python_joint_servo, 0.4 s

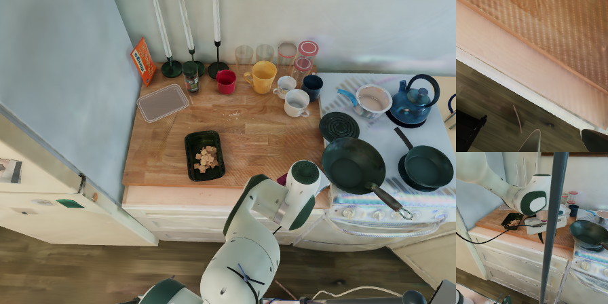R joints -58 -6 21 -137 -5 138 -19, 401 -321 100, 4 -14 -99, 50 -86 14, 47. Camera 107 -83 1108, 45 0 -89, -1 -100 -1
arm.servo_j([-1.012, -0.111, 0.364, -2.384, -0.083, 2.407, -0.325])
arm.gripper.move(0.047)

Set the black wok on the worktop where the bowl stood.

arm.servo_j([-0.995, -0.143, 0.209, -2.341, 0.124, 2.495, -0.970])
arm.gripper.move(0.048)
